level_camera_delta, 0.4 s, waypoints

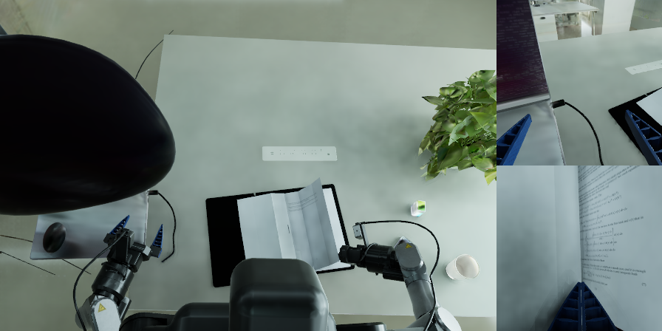R 287 1317 309, -78 57 24, 61 79 8, 0. L -290 1109 349, 25 25 94, 97 2 -26, 101. Camera 1364, 2 90 44, 100 -2 0

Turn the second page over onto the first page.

R486484497500499495500
